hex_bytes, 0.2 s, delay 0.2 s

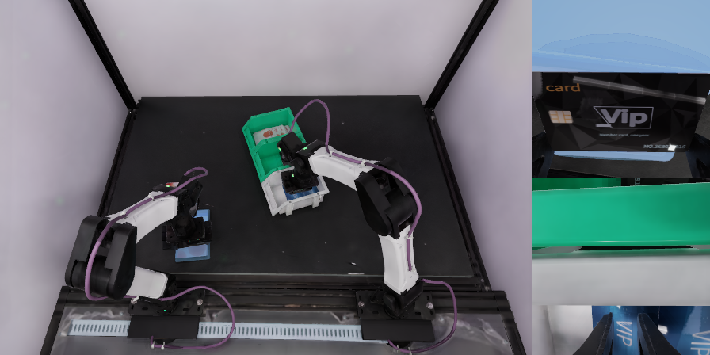R 70 931 514, -12 98 16, 96 7 29, 14. L -241 941 338, 0 99 -10, 98 2 17, 85. Camera 970, -2 86 51, 100 2 0

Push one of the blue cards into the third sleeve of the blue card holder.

80B7F87FD800800800D6680080080080080080013A
